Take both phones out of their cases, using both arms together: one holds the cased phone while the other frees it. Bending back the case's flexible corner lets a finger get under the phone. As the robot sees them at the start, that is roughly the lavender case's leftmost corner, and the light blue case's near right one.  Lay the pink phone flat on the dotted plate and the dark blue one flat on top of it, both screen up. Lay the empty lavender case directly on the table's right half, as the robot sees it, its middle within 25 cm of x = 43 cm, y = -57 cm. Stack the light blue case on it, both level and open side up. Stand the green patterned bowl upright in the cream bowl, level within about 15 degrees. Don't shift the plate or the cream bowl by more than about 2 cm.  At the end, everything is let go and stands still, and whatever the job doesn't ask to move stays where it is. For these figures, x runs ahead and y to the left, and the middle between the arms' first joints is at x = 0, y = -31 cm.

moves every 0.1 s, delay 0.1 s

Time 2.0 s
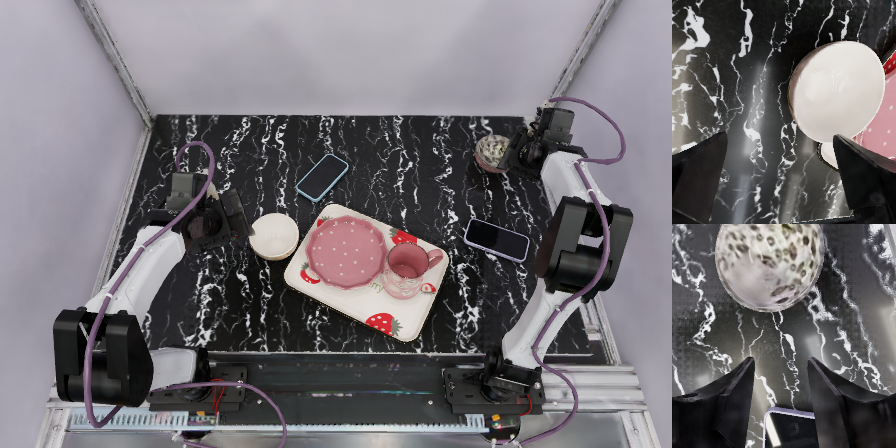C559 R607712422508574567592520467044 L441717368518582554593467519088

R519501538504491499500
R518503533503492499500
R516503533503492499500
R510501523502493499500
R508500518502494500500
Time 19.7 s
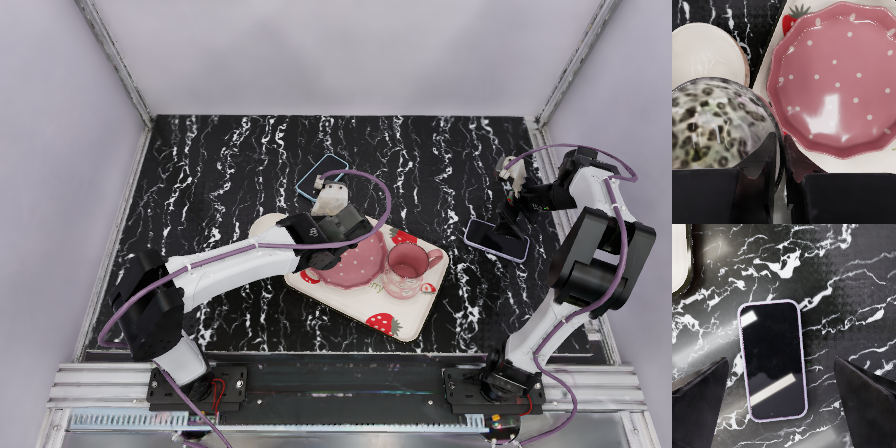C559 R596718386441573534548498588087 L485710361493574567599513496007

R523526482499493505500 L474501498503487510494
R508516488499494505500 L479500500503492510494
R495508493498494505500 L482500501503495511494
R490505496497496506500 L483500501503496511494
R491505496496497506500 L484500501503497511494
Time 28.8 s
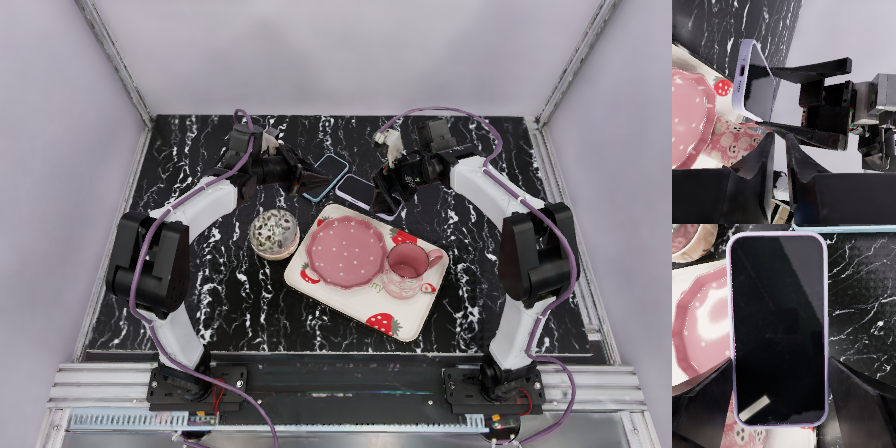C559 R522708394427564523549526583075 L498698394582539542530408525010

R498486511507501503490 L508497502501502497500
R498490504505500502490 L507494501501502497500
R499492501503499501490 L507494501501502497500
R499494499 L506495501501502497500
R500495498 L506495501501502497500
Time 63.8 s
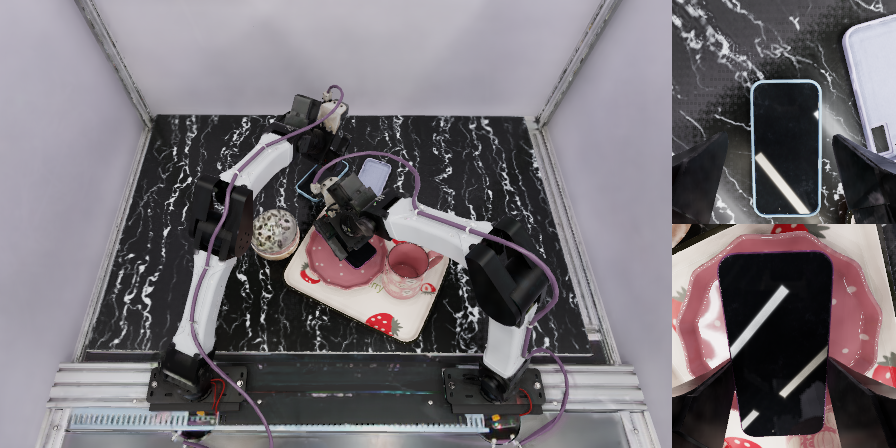C559 R505724374468587537575500566072 L490727438545572553578498438087

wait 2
R501505499500500499490 L502508499
R502511498 L504515499
R503516497500500498490 L506522499
R504520496499500497490 L507528500
R502515497 L507526500
R500512500 L506528501
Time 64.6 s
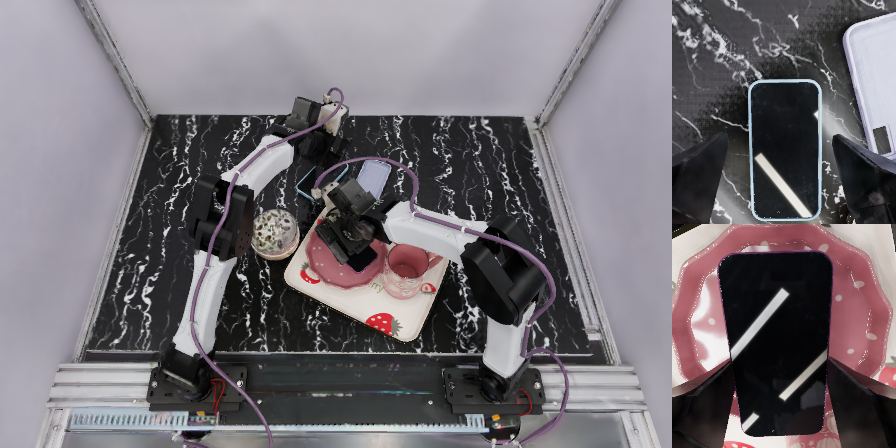C559 R506728372470588536575499566072 L491729438545571554578498437087

R500509501 L503531500
R501509501 L501534500
R501510501 L500534499
R501508501 L501530500
R501508501 L501528500
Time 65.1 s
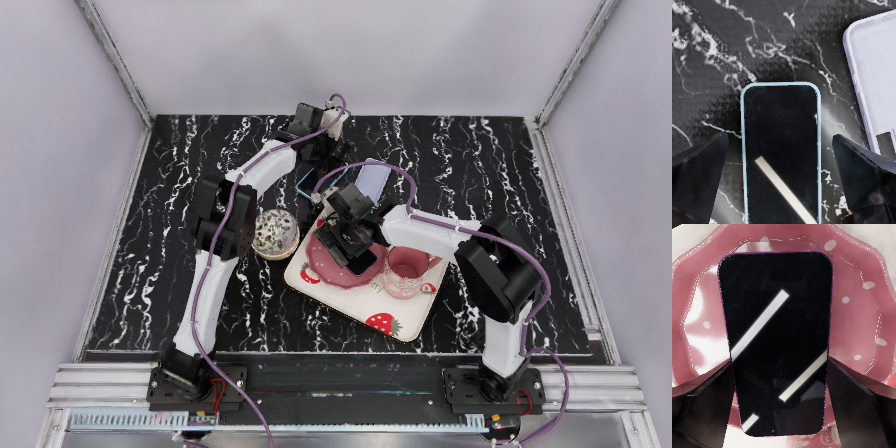C559 R506732372470589535575499566072 L492733438545571554577498437087

R501509501 L501526500
R502509500 L501526500
R502509500 L500525499
R502507500 L500523499
R501504501 L500522498
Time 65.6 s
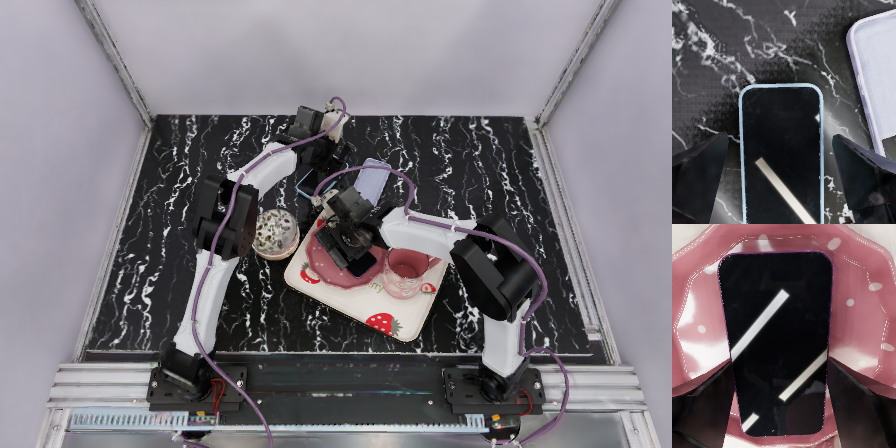C559 R506734372470589535575499566072 L492735439546571554577498437087

R501502501 L500521498
R501502501 L500521498
R502502500 L500520497
R502502500 L500514498
R502502500 L500505499
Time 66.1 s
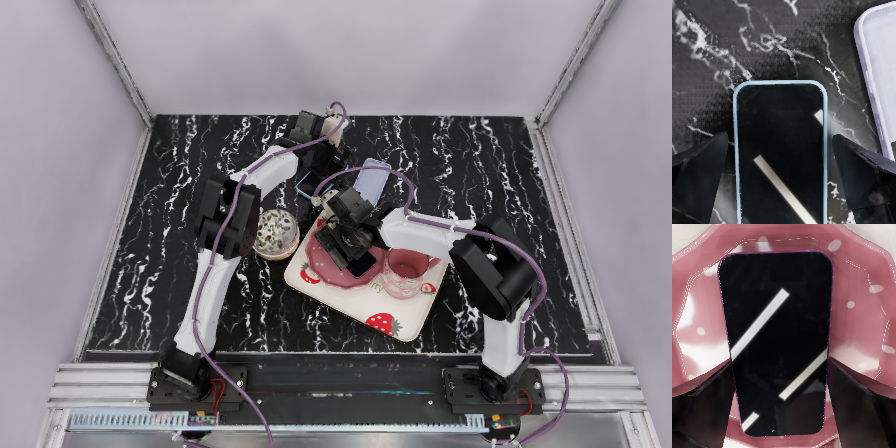C559 R505735372470588536575499566072 L492740438545572553578498437087

R501502500
hold
hold
hold
hold
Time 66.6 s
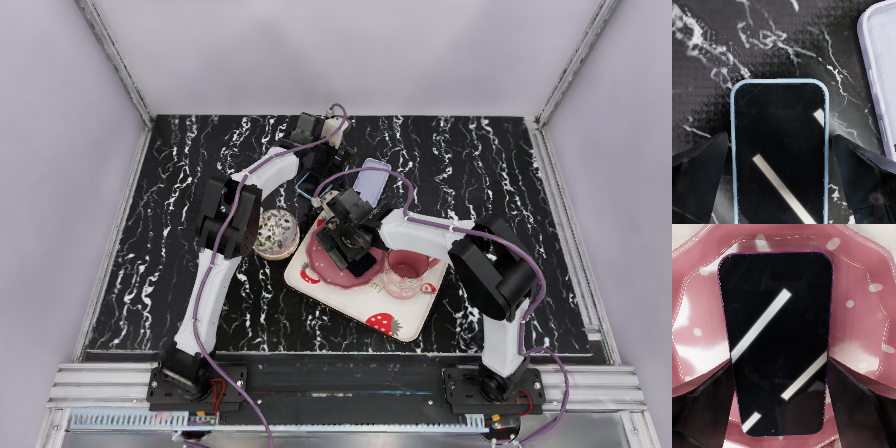C559 R506735372470588536575498566072 L492741438545572553578497438087

hold
R500500499500500500517 L500499500500501500460
R500500500500500500517 L500499500500501500460
R500500500500500500516 L500499500500500500460
L500499500501500500460
R502500498 L500499500500500500460
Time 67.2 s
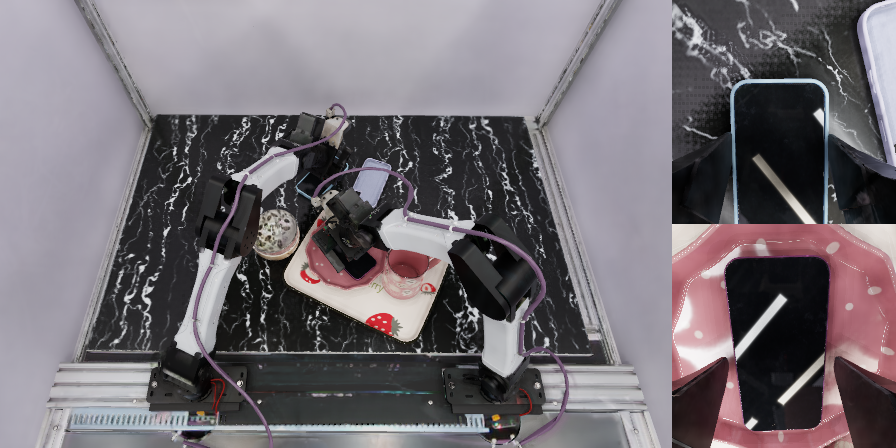C559 R505735373470588537575498566087 L492741438545572553578497438075

R502500498 L500499500500500500460
R502501498
R502484498 L500481500
R502467498 L500464500
R501450500503497498487 L498446494499497499490
R498433504509493498487 L496429490498493498490
R497430507517486496476 L493414480498485495490
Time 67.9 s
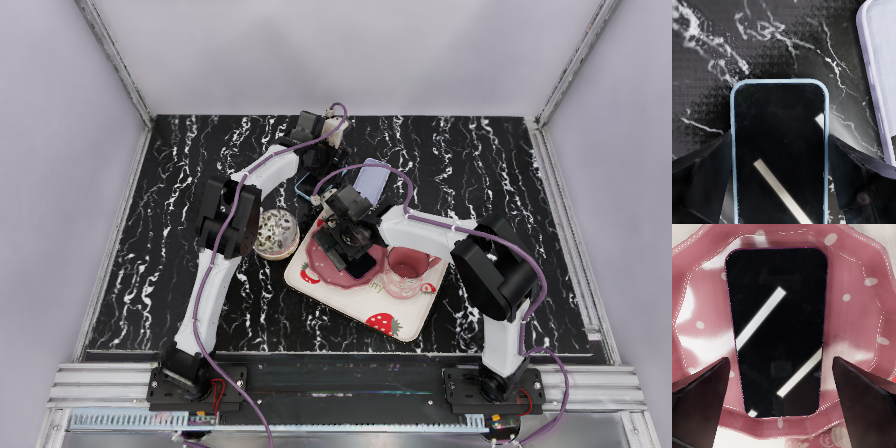C559 R506731372472589536575497566080 L491740436543575550579496439075

R500435507522479493485 L491400472497478492490
R502445507525475489472 L490400466498472490490
R504451510527473487482 L488413459496469489490
R503453512529473487477 L484440454492467490490
R502454513530472487489 L481462453489466491490
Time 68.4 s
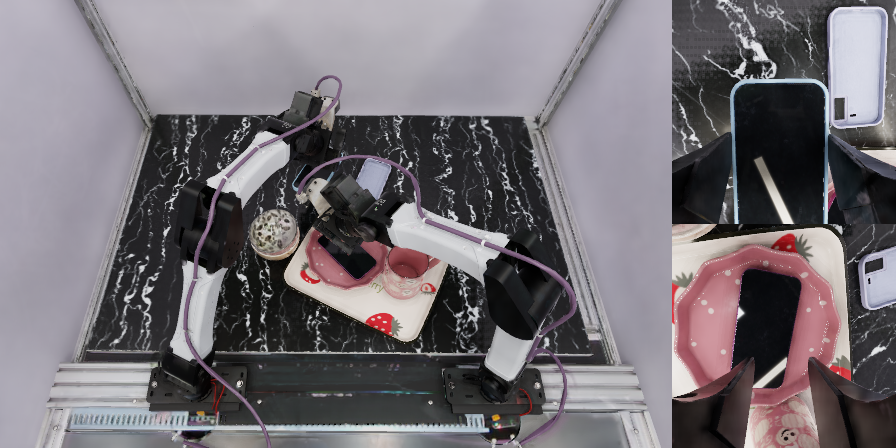C559 R504712374468581549555474579043 L488715423535576554591486460075

R501457514531472488483 L485477467491474494490
R499458515532472489490 L489481482495482496490
R498460515533472489483 L495479495501490497490
R496460516533471490489 L497478500503494497490
R493460516534471490485 L498478501504496497490
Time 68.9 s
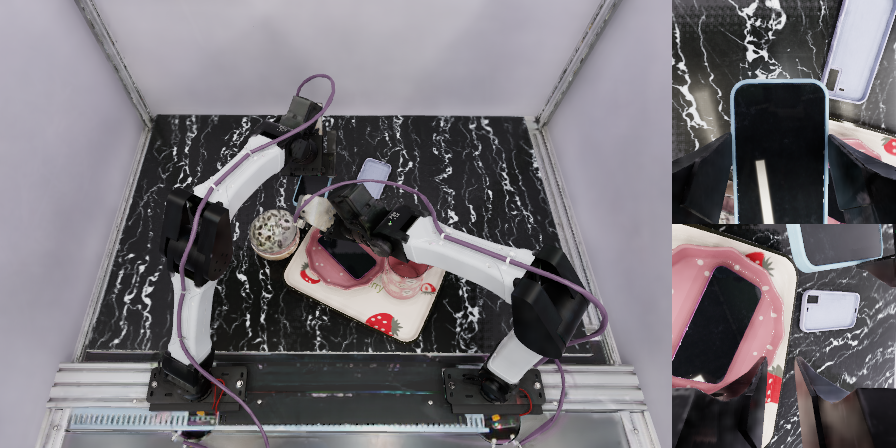C559 R506703376462570561521443579019 L485713411526582552597480484075

R492461516534470491492 L498477501504497497490
R491463515533470492493 L498478501504498498490
R491465515533469492500 L499481501504499498490
R490464515533469493500 L499488502
R490465515534469493500 L500496502
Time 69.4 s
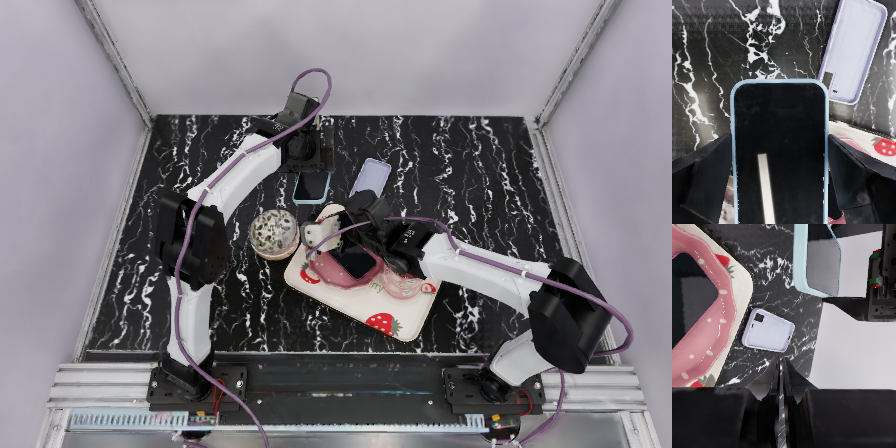C559 R506699379449556565486420558002 L485708411526580555597478487075

R485469516531472495500 L500502502
R480473517528474496500 L501504502
R477479518521481499500 L501503502
R476488518515487501500 L501504502
R477500517509492501500 L501503502
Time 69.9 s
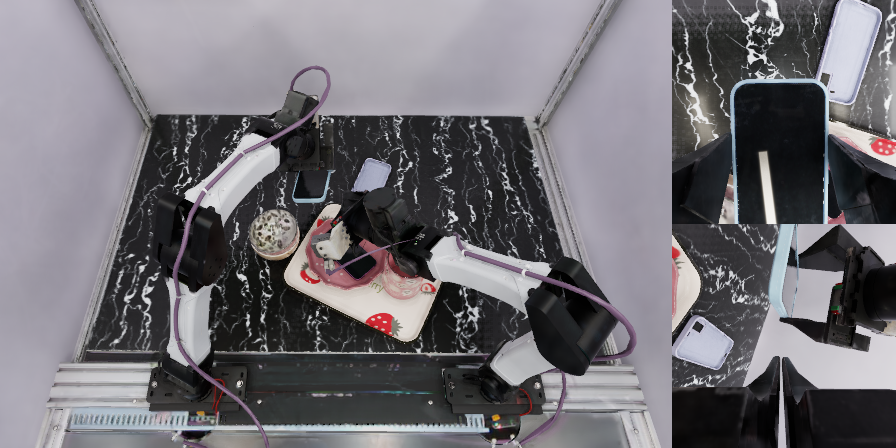C559 R503695384436544563466410527002 L485707411526579556597478487075

R478500518506494502500 L501503501
R483491515505496504500 L501503501
R487482512505497506500 L501503501
R491477509506498506500 L501503502
R493478508505498506500 L501503502
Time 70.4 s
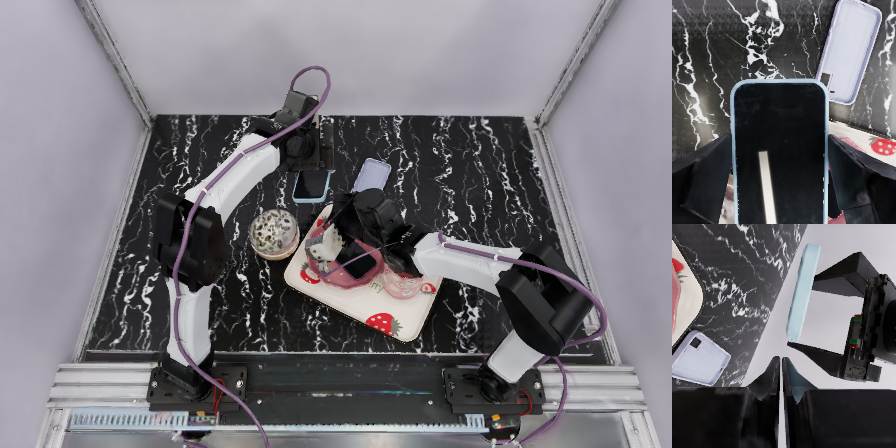C559 R499701387435545561462411524002 L485707411526579556597478487075

R493480507504498505500 L501503501
R494481507504498505500 L501503501
R495483506504498505500 L501503501
R497489504502499503500 L501502501
R499496502 L501502501
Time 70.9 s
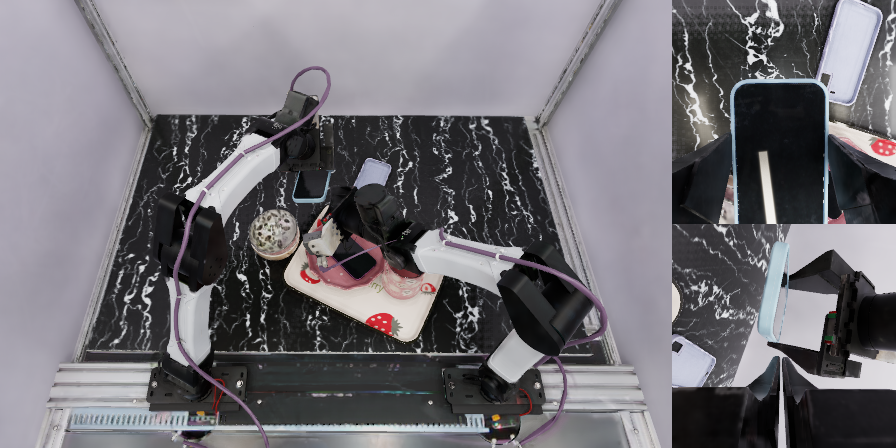C559 R497696389432539562465408520002 L485708411526579555597478487075

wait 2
R501504499
R501504499
R501504499
R501504499
R502503499
R501504499
R501504499
R501503499
R501503500
R501503500
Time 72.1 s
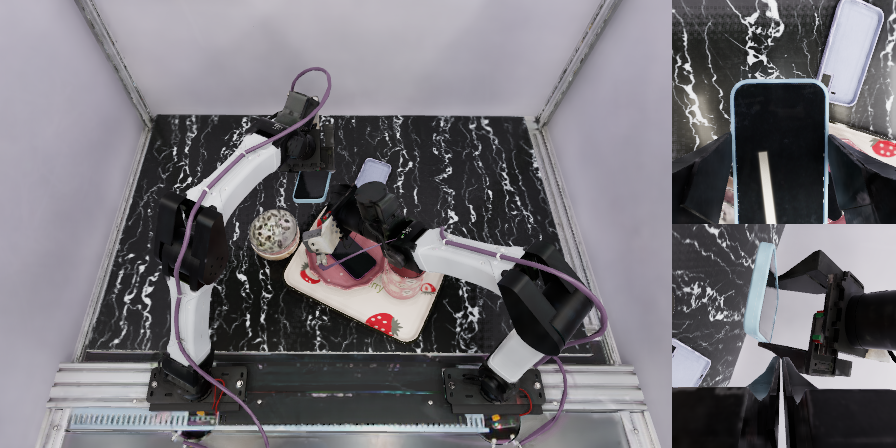C559 R496695389431538562466408519002 L485708411526579555597478487075

R501502500
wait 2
R497503500
R494505500
R492506500
R492503501
R490499500
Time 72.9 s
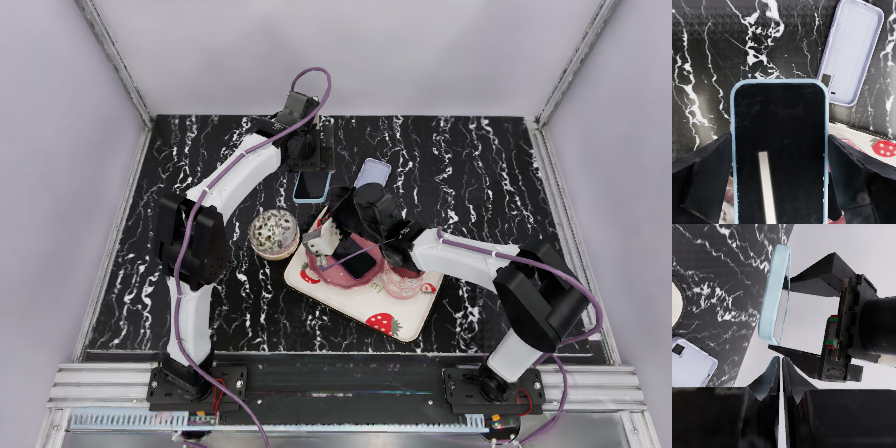C559 R496698389432541561464409521002 L485708411526579555597478487075

R488496499502499503500
R488493500503499503500
R488491501503499504500
R489489501503500504500
R490488501503500504500
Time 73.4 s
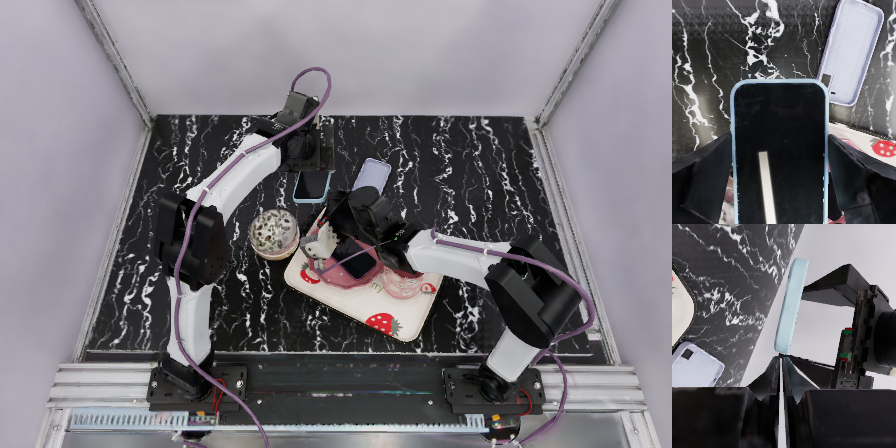C559 R495701389433543560462410522002 L485708411526579555597478487075

R491487501503500504500
R492487501503500504500
R492488501503500505500
R493488501503500504500
R493490501502499504500
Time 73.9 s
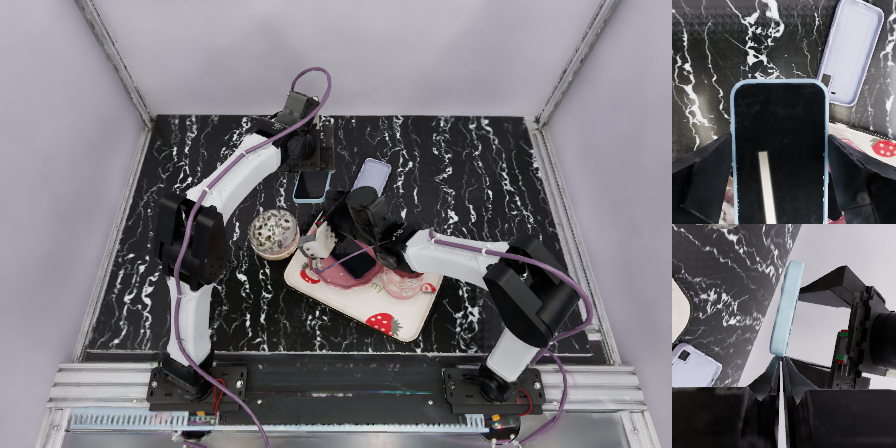C559 R494701389433542561463410521002 L485708411526579555597478487075

R495492500501499503500
R496493500501499503500
R497495500
hold
R500503498
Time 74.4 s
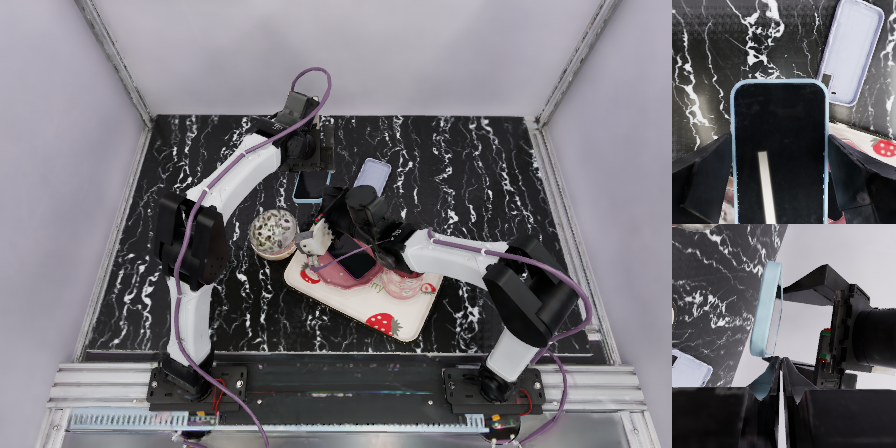C559 R493698390432538563466408519002 L485708411526579555597478486075

R501503498
R501503499
R502503499
R502503499
R502503499
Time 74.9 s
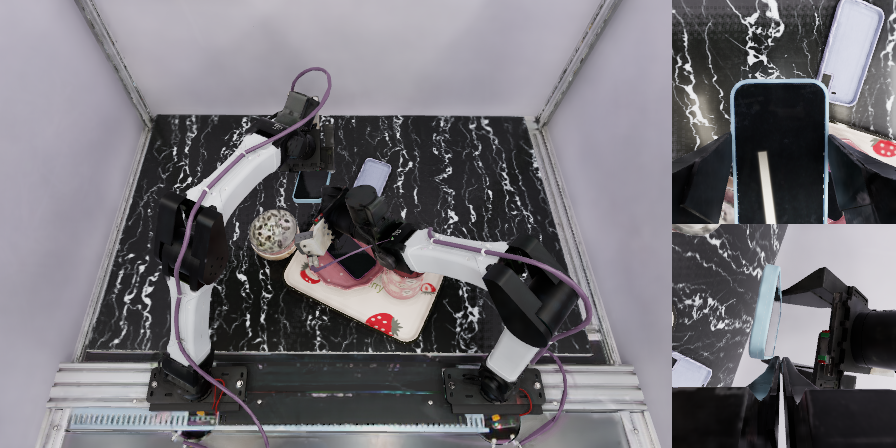C559 R492698389431538562466408519002 L485708411526579555597478486075

R502503500
R502503500
R502503500
R502503500
R502503500
R502503500
R502503499
R501502499
R501502499
R501502499
hold
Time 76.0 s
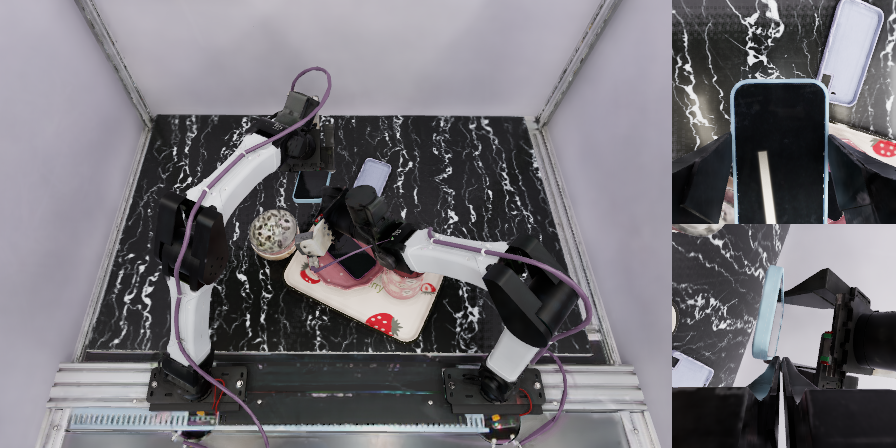C559 R492698389431539561466408519002 L485708411526579555597478486075

hold
R501501500500500500514
R501501500500500500514
R501500500500500500511
hold
hold
